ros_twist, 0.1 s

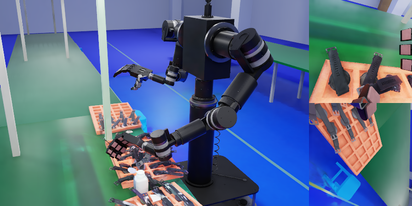R 351 -469 269, 92 2 -38, 2 -100 0, 117, tips -37 84 167, 68 210 227, 65 238 202, 65 257 170. L 580 259 76, -18 -47 -86, -85 51 -10, 91, tips -28 -95 162, 7 -189 193, 0 -215 170, -1 -232 139. Camera 940 1680 945, -32 -88 -34, -94 34 0

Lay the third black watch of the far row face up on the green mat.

right_twist: {linear: {x: 0.000, y: 0.000, z: 0.000}, angular: {x: 0.00, y: 0.00, z: 0.00}}
right_gripper: {position: 0.117}
right_thumb: {thumb_x: 0.000, thumb_y: 0.000, thumb_z: 0.000}
right_index: {index_x: 0.000, index_y: 0.000, index_z: 0.000}
right_middle: {middle_x: 0.000, middle_y: 0.000, middle_z: 0.000}
right_ring: {ring_x: 0.000, ring_y: 0.000, ring_z: 0.000}
left_twist: {linear: {x: 0.001, y: 0.002, z: -0.012}, angular: {x: 0.00, y: 0.00, z: 0.00}}
left_gripper: {position: 0.090}
left_thumb: {thumb_x: 0.000, thumb_y: 0.000, thumb_z: 0.000}
left_index: {index_x: 0.000, index_y: 0.000, index_z: 0.000}
left_middle: {middle_x: 0.000, middle_y: 0.000, middle_z: 0.000}
left_ring: {ring_x: 0.000, ring_y: 0.000, ring_z: 0.000}
